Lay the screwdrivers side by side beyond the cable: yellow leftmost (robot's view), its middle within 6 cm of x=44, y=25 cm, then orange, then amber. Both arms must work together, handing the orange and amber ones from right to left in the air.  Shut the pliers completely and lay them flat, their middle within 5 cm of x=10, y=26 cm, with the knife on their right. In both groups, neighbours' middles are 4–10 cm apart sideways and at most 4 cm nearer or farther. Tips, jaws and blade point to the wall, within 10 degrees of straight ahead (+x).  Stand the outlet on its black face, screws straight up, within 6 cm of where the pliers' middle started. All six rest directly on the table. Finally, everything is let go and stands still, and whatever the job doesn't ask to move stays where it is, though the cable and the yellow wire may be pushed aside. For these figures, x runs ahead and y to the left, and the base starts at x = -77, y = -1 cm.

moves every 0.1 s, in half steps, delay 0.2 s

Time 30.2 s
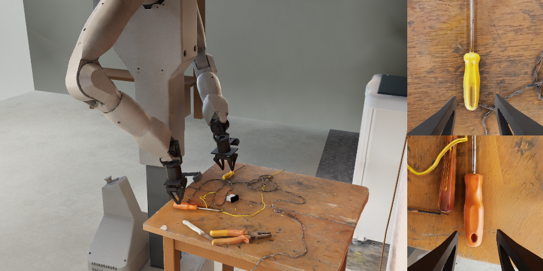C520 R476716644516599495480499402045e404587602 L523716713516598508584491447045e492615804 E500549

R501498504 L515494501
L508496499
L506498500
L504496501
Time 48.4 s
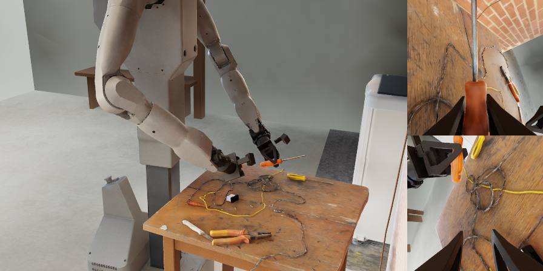C520 R535695667552558563512567427033e422600612 L578699691528544415454428448025e516605807 E500549

R418518487466516530500 L544504507546492498490
R420516488466516530500 L542506507546492500490e519496475
R424516487466516530500 L544508507546492500490e517500463
R428514486466518530500 L539510502546492500490
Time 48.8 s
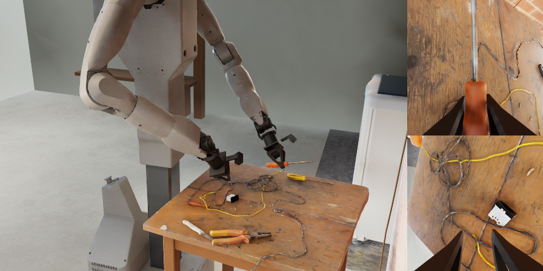C520 R521699662543583536489545411033e411597611 L586703695533571438457452423025e521603805 E500549

R429514487465518528500 L532510494546494500490
R422522492466516530500 L544518492544492498490
R417528496468516530500e463524560 L554528493544492498490
R417542496478512522500e461516555 L556546492527494500490
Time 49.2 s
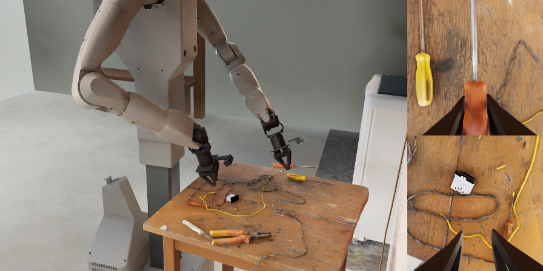C520 R507703655527596506471514405033e404598616 L593707697536587467463481409025e525603794 E500549

R413556499490508514500 L551556481508498499490
R426554493494504508500 L535550484
R446542484 L523538493
R476520491 L508520487
